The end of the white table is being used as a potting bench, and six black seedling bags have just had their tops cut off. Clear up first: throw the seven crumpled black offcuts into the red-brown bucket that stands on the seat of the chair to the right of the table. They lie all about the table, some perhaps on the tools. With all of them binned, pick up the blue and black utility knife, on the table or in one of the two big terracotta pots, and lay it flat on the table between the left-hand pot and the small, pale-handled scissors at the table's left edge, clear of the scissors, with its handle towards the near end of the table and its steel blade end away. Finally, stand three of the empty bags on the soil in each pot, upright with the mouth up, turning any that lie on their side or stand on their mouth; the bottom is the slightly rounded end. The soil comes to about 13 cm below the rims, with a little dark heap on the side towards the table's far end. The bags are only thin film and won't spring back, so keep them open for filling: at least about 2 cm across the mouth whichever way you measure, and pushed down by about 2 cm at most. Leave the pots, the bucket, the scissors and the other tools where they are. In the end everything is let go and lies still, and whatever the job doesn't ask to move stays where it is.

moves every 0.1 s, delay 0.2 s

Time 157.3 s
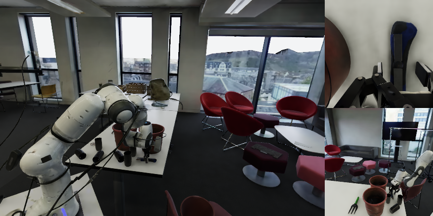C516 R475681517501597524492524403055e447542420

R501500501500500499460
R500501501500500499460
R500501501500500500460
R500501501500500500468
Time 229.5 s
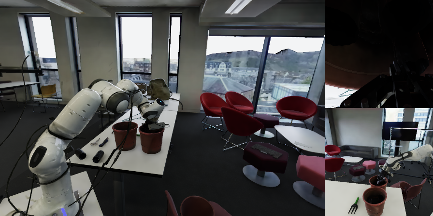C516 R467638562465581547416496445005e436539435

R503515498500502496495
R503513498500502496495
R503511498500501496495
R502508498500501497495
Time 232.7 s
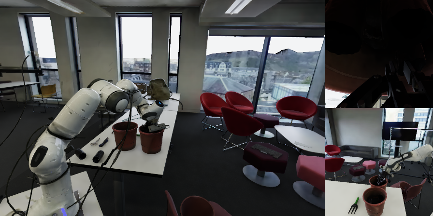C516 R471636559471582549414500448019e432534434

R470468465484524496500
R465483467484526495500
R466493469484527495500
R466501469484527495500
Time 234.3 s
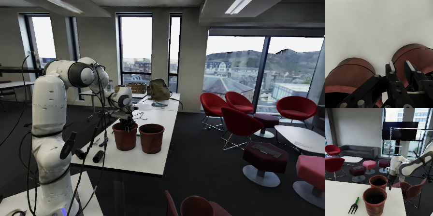C516 R432630530498600506410496544019e398513424

R467519482486526506514
R466521484487527508512
R464522486487527509500
R463523487488527510500
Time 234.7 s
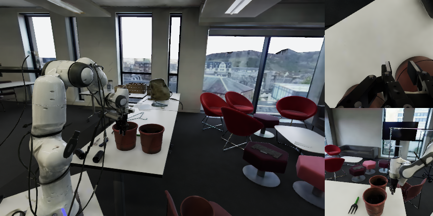C516 R423634524492600496424497565033e397513425

R463523488488527510500
R462523488489527511500
R461522487490527512500
R461522487490526513500
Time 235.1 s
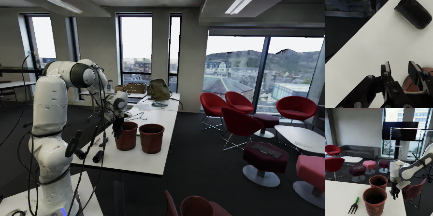C516 R411640520478597491447496585033e398514427

R460521487491526513500
R460521487492526513500
R460521488493526513500
R461522489494526512500
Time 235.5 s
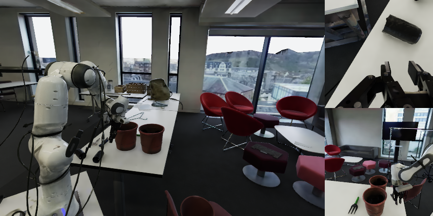C516 R401644516464593491468497595033e398514428

R462521489495527512500
R463521488496527512500
R464520487497527512500
R464519486498526512500
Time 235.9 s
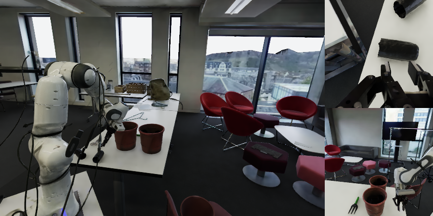C516 R390650513450587500494497600033e398514428

R464518485499525512500
R464517485500524512500
R465517485501523512500
R465517485503523512500
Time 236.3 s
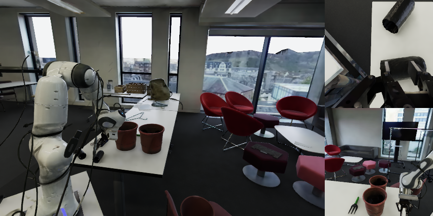C516 R379655510440579515522498597033e397514428

R464517486504523512500
R463519487505523512500
R462520489505522512500
R463522494505519511500
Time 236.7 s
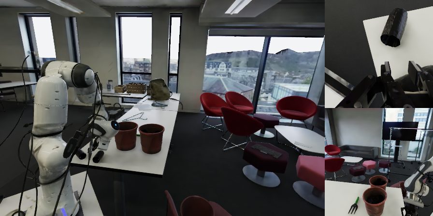C516 R368660507437569535547498588033e396514428

R466522498504516509500e514516527
R468521502503512508500e515517529
R472516504502507507500
R476513507502504507500
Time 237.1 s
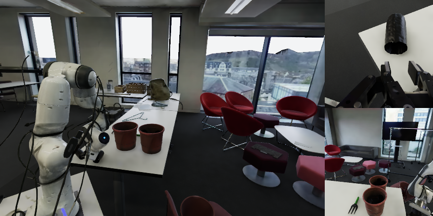C516 R361665504441563551564497577033e397516432

R480511509502503506500
R482510511501502505500
R482509512501501505500
R482509512501500505500
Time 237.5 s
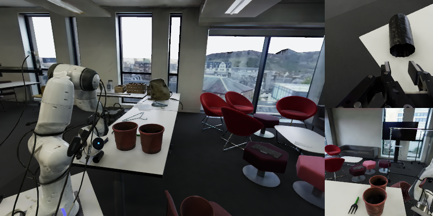C516 R357668504443561555568498573033e398518436

R483509512501501505500
R483509512501501505500
R484508511501501504500
R486506509501500504500
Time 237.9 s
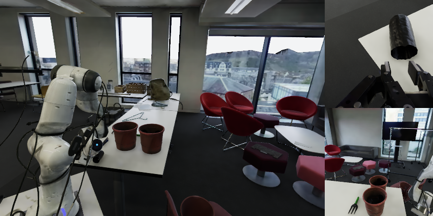C516 R354670506443560556569498572033e399520438

R488505508501499504500
R489504507500499504500
R489503507500499504500
R489502507500499504500
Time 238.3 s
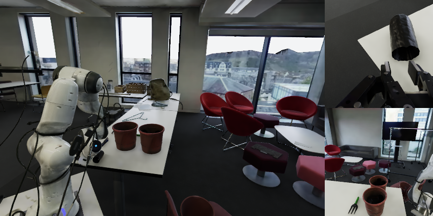C516 R353671506443559557569498572033e400521440

R490502506500499504500
R493502503
R495501501
R497500500
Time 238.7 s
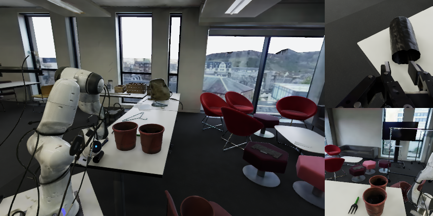C516 R352671508441558557569500572033e401523442

hold
R500498499
R501498499
R501498499
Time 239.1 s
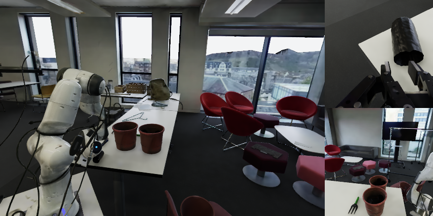C516 R351672508440557556569500573033e402524443

R501498499
R501498499
R501498499
R501498499
R501498499
R501498498
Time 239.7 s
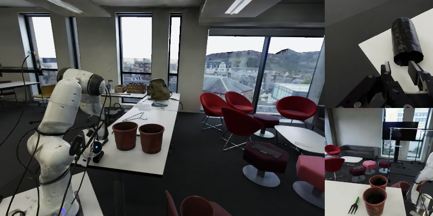C516 R351672508440557556569500573033e402524443

R501499498
R500499498
hold
hold
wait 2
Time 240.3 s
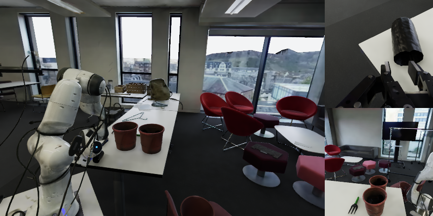C516 R351672508440557556569500573033e402523443

hold
hold
hold
hold
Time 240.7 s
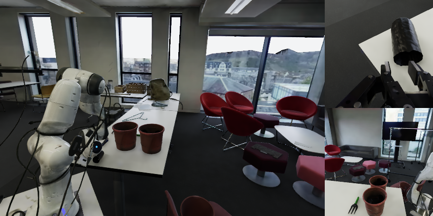C516 R351671508440557556569500573033e402523442

R497502503
R494504506500501500500
R491507508
R490510511
R488513513
R488516514
R488519515
R489522515
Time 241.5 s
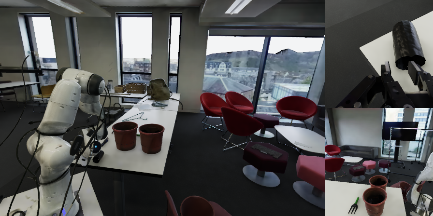C516 R348671510440556557569501572033e401524444

R491523514500501497500
R493524512500501496500
R497523510500501496500
R499521508500500496500
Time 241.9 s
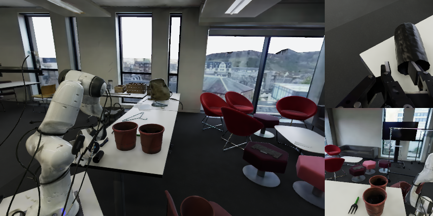C516 R344673513439555557569502572033e402527447

R503518506499500496467
R506515503499501496467
R506513502500500496470
R506512502500500496480
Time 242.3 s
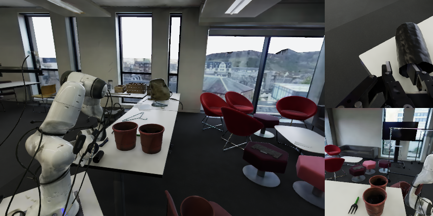C516 R343674514439555557569502572020e402528449

R505512502500500496490
R505511502500500496500
R507488504499498495500
R509464506498495494500
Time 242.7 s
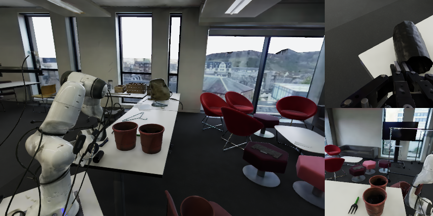C516 R343674514439555557569502572004e401527448

R514452510495488491496
R518445514493482489496
R523451516493480486496
R524459517493479485496
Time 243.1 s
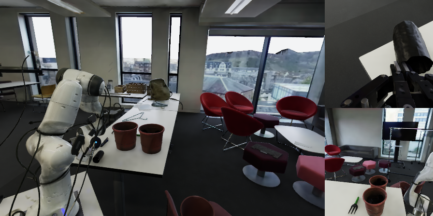C516 R345666515436560548561501580004e398522442

R522467516493479485496
R522473516494479485496
R521475517495479486496
R521476518495479487496
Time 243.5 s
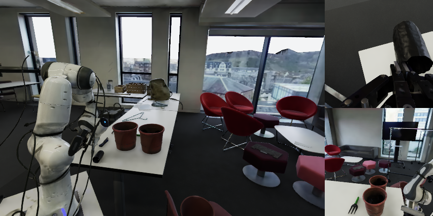C516 R351654520437573528539499592004e393516432

R520476518496478489496
R520476518496477489496
R518475518497477489496
R518475519497477488496
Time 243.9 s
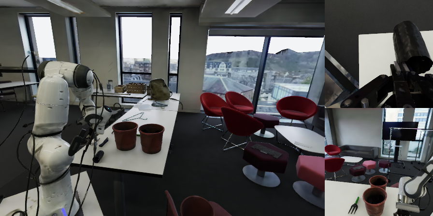C516 R358647525445583511516497599004e392515430

R517476519498476488496
R517476520499476488496
R517478520500476489496
R518479521500476489496
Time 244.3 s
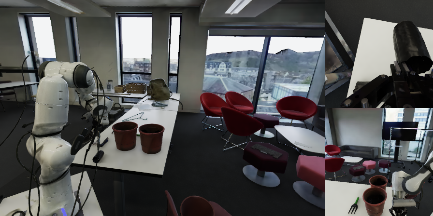C516 R364640529457590499491497600004e392515431

R519480521501475489496
R519480522501474489496
R519481522502473490496
R519481522503473491496
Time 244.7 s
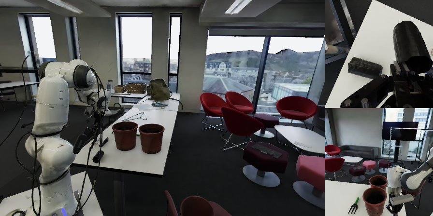C516 R370632534472596493468497595004e392515432

R520481522504472491496
R521480522505472491496
R521480522505472491496
R521479521506472492496
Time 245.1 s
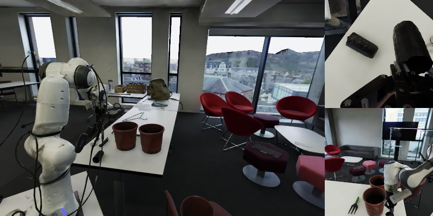C516 R376625540485599494445497583004e392516433

R521479520506472492496
R522478519507472492496
R522477519508472492496
R522476520510471493496
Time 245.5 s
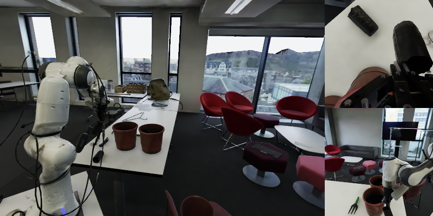C516 R383618547496600500423497564004e391515432

R523476521511471494496
R524476521512471494496
R526477520512472495496
R526479518513472495496
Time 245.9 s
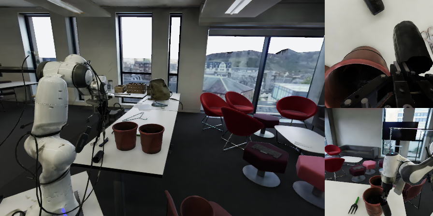C516 R387612552501600510410496544004e391514430

R525481517513472496496
R524483516513472497496
R523485516513472498496
R523487517514473499496
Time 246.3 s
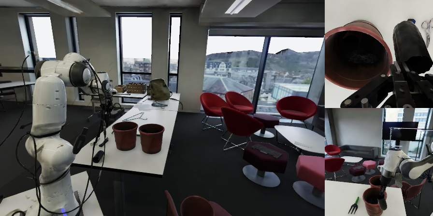C516 R394605559501597523402497519004e391513427

R524492518515473500496
R525495519515473500496
R524500518515474500496
R521504518514477501496
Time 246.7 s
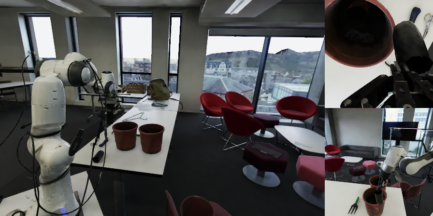C516 R401601564494593537400496494004e392513426

R516507517512480501496
R512509516510483501496
R509509515509486502496
R507508514508488502496
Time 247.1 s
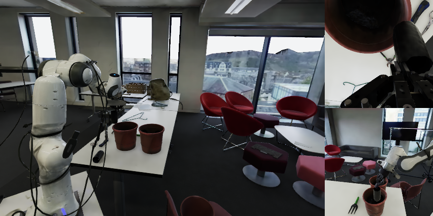C516 R407601568486588545403498474004e395513426

R507507514507489502496
R507506514507490502496
R507505514507490502496
R505504514506492502496
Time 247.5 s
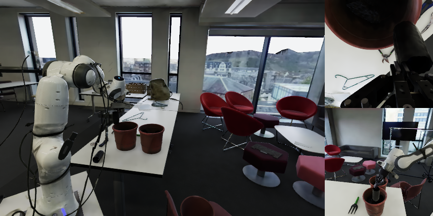C516 R409604570480585549407498464004e398514428

R505503513505494502496
R503502513504495502496
R502501512504496502496
R502500511504497501496
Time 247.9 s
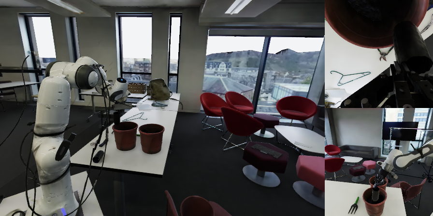C516 R410605571477584550408499461004e400515429

R502500510503497501496
R502500509503497501496
R502500509503497501496
R502500508502498501496
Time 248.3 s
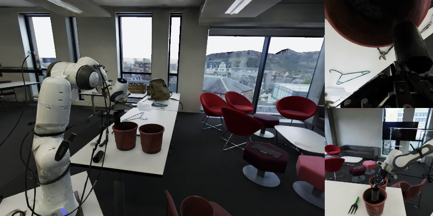C516 R410604571477583550408499460004e400515429

R502500506
R500500503
R499500501
hold
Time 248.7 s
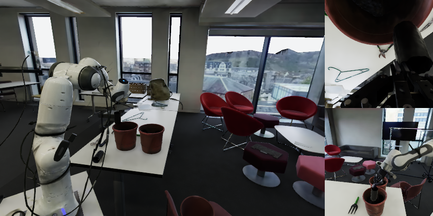C516 R411605573475582551409499458004e402516430

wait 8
R506508498497500499496
R511517498494500497496
R512532498493500497496
R510545499493500498496
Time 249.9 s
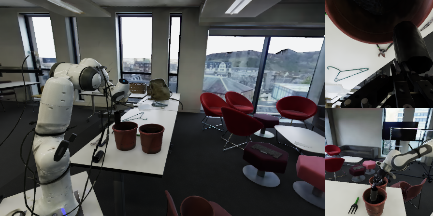C516 R411605573476583551409500458004e403517431

R505551501494500499496
R503554503496501499496
R502554503497501499496
R501551503
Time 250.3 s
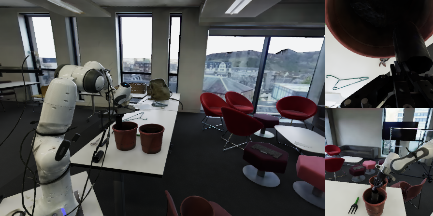C516 R414617572476585547410498457004e406520435

R501540502
R501534502
R501529501
R501526501
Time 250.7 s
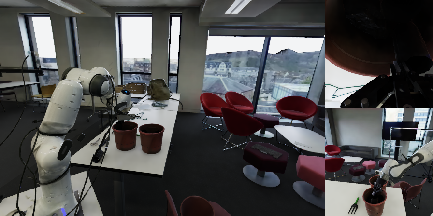C516 R414629573476586546409497458004e409524439

R502524500499499497496
R502522500499499497496
R502518500500499497496
R501516500500498497496
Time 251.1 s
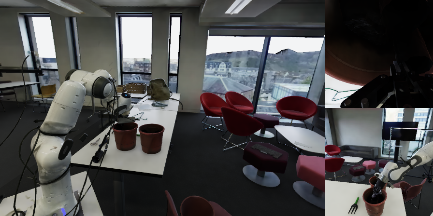C516 R414635573476586546409497459004e411526442

R501516499499498497496
R500515498
R500515497
R501513497500499498515
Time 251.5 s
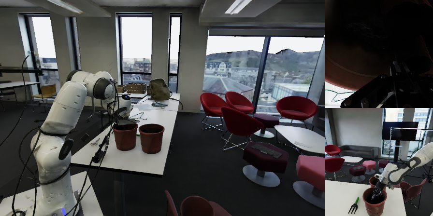C516 R414637573476586546409497458004e412527443

R501512498500499498515
R501509499500499498514
R500508499
R500506499
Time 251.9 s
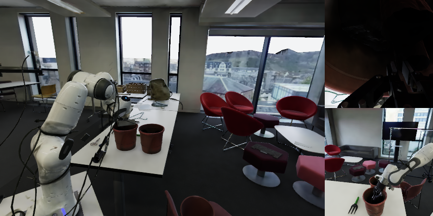C516 R414639572477586546409497459019e412528443

R500506499
R500506499
R500505500
R501503500
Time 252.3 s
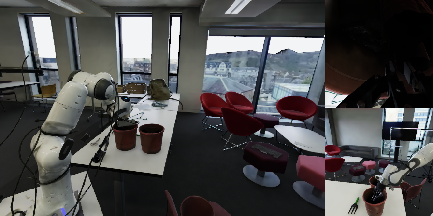C516 R414640572477586546409498458019e412528443

hold
hold
hold
hold
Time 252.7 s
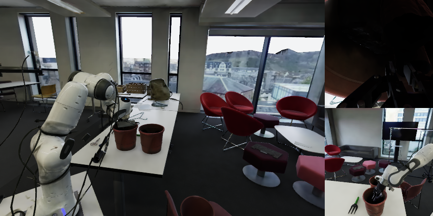C516 R414641572477586546410499457019e412528444

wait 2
R503479490499501500500
R507460478
R498449462495505498500
R485445446491508497500
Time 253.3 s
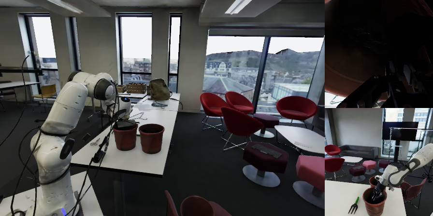C516 R415639572478586547409500458019e410526441

R471458439488511496500
R465472437487512496500
R466484439487513495500
R469497441486514495540
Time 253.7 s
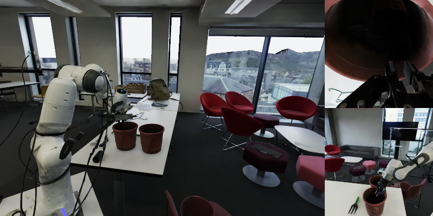C516 R410625562484589542407501464019e401517432

R471505444486514496540
R472510447486514496540
R473518451486513497540
R475525455486513497532
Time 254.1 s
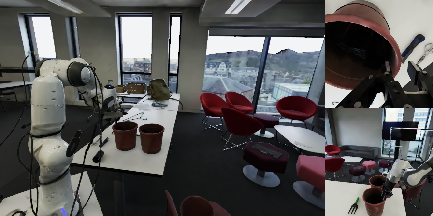C516 R399624550493594533403502474041e391512424

R477529458487513498523
R479535464487512498513
R481539468487512499500
R482542473487511500500
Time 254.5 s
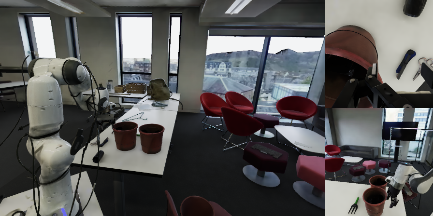C516 R391632539498597523401502484074e388511423

R483546478487510501500
R484549481487510501500
R486550483487510501500
R490536489490508501500
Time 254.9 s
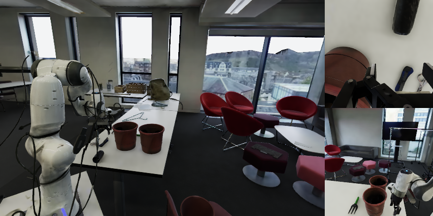C516 R386644533500599513400501492074e390513427

R493532493492506501500
R495528496493506501500
R496528496493505501500
R495526496494505501500
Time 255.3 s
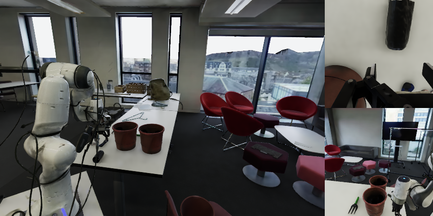C516 R383654530499600507400500497074e392516434

R496523497495505500500
R496519498495504500500
R497515499496504500500
R497511500497503500500
